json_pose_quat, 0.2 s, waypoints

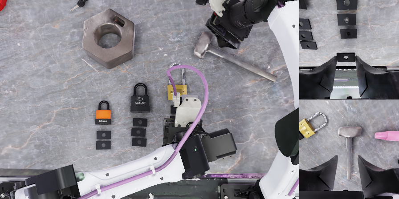R 428 -199 131, 11 40 -91, 90 -43 -8, 48. L 143 -85 61, 31 2 -95, -2 -100 -2, 41. Camera 142 -6 851, 15 0 -99, 1 -100 0
{"right": {"position": [0.428, -0.199, 0.131], "rotation": [0.144, -0.832, -0.513, -0.156], "gripper": 0.048}, "left": {"position": [0.143, -0.085, 0.061], "rotation": [0.010, -0.987, 0.011, -0.159], "gripper": 0.041}}

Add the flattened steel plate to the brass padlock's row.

{"right": {"position": [0.427, -0.199, 0.131], "rotation": [0.145, -0.832, -0.513, -0.155]}, "left": {"position": [0.151, -0.090, 0.038], "rotation": [0.011, -0.986, 0.002, -0.169], "gripper": 0.031}}
